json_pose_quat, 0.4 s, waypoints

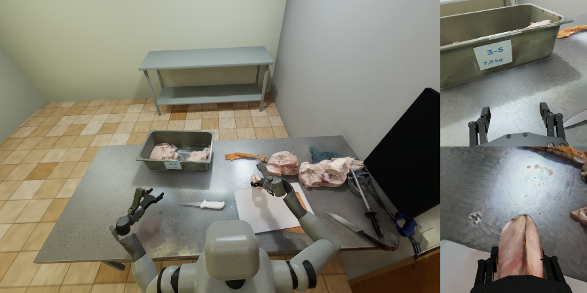R 556 -201 75, 64 28 -71, 40 -92 0, 52. L 471 423 146, 88 -38 -29, -40 -92 -1, 72. Camera -113 27 1123, 69 0 -72, -4 -100 -3
{"right": {"position": [0.556, -0.201, 0.075], "rotation": [0.079, -0.906, -0.189, -0.371], "gripper": 0.052}, "left": {"position": [0.471, 0.423, 0.146], "rotation": [0.116, 0.784, -0.167, 0.586], "gripper": 0.072}}

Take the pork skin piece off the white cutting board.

{"right": {"position": [0.658, -0.173, 0.066], "rotation": [0.088, -0.899, -0.217, -0.371], "gripper": 0.011}}
